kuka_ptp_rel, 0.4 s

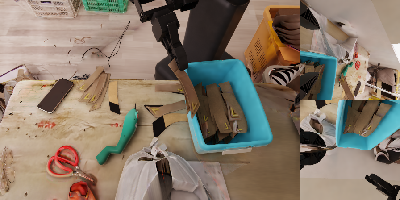R joints -6 -23 35 -116 63 -30 40, 319 126 280, 26 88 -41, 13 39 91, 8. L joints 37 11 58 -141 7 41 -70, 267 435 319, 75 -32 -57, -41 -91 -2, 94. Camera 609 315 723, -30 -34 -89, -75 67 0

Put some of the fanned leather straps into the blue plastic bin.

R: PTP_REL {A1 -5.55, A2 8.99, A3 11.25, A4 5.90, A5 2.96, A6 1.51, A7 2.01}
R: GRIP(0.0)
